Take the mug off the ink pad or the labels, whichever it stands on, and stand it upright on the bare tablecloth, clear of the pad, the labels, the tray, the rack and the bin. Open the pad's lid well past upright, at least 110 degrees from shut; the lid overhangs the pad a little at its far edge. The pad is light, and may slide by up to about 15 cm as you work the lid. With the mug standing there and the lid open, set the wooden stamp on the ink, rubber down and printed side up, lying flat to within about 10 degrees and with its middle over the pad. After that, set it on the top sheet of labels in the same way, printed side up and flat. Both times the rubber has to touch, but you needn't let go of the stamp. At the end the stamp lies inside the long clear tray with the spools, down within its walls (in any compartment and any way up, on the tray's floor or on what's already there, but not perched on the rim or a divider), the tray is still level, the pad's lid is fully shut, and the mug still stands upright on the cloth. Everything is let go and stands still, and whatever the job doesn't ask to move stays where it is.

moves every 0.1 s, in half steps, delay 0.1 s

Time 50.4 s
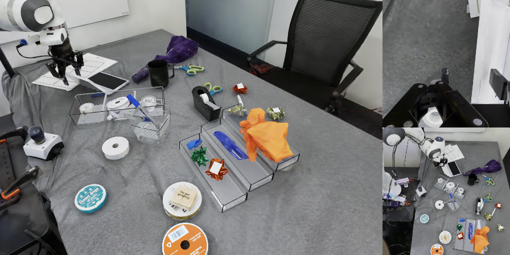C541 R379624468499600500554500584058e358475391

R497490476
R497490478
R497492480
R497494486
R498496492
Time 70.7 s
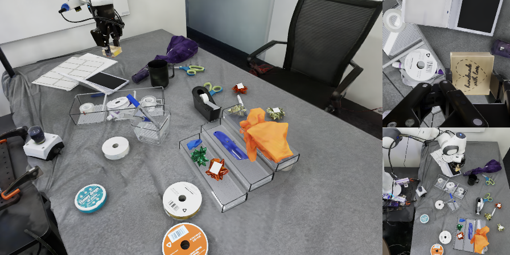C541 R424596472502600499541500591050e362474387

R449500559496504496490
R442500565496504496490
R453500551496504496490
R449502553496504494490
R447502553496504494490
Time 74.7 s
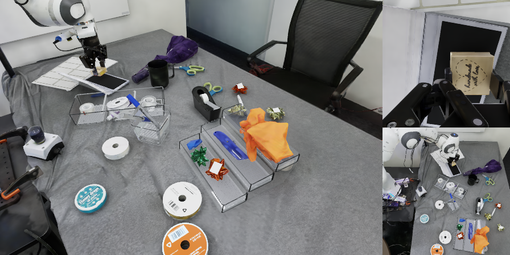C541 R395633501505600497542501591050e360497413

hold
R498508498
R498516498
R500520500
R500518500
R502518502
R502516502
R502518504
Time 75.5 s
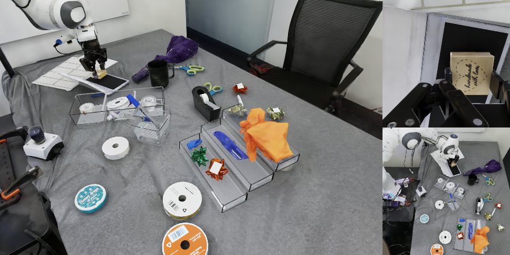C541 R394636500504600497542501591050e360499413

R502520504
R504514504
R504510506
R504504506
R504504506
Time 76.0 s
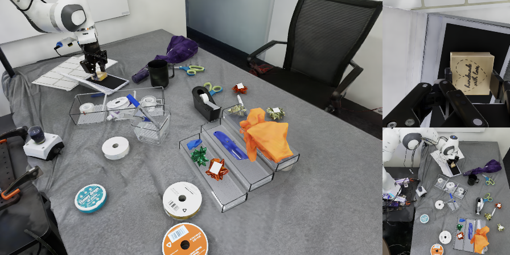C541 R394638500504600497542501591050e361500414

R504504506
R504504506
R504504506
R504504506
R504504506
R502504504
R502504504
R502506502
R500508502
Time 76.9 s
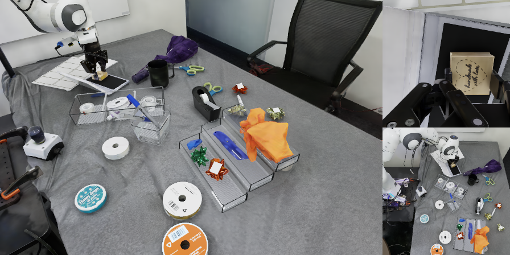C541 R394638501504600497542501591050e361500414

R500508500
R500508500
R500508500
R500508500
R500508500
R500508500
R500508500
R500508500
R500482500
R500454500
R473426513500498500490
R447400521500496502490
R418410525498496504490
R402430529498494506490
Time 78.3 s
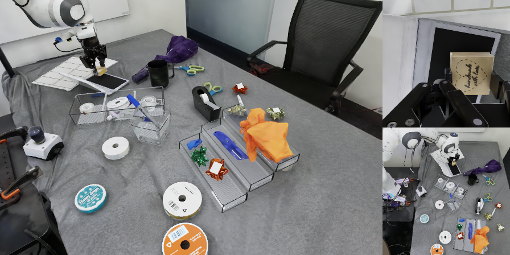C541 R392632505505600499541499591050e359498414

R396456526498494508490
R400476526498496508490
R404484527498496508490
R406486531497496510490
R420510528497496510490
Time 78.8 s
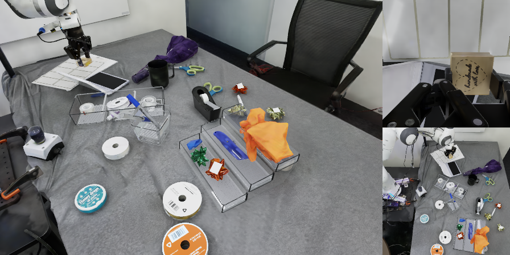C541 R375626513504600500537498593050e353496415

R437528522498498508490
R453536515498500508490
R471540508498500508490
R484534507500502506490
R490520505502502506490
